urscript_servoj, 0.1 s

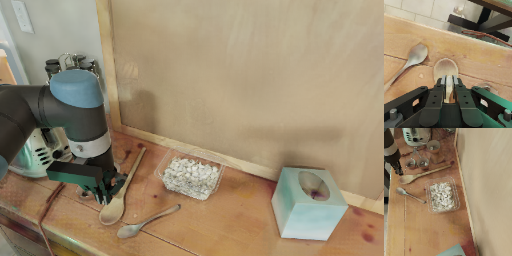R joints -236 -100 126 -115 -90 105, 321 -233 81, 0 1 -100, -32 95 1, 10. Camera 77 -568 547, 74 35 -57, 45 -89 4
servoj([-4.1169, -1.7515, 2.2039, -2.0118, -1.5681, 1.8378])
rq_move(226)

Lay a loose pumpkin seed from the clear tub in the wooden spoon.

servoj([-4.1179, -1.7172, 2.2358, -2.0775, -1.5677, 1.8355])
rq_move(255)
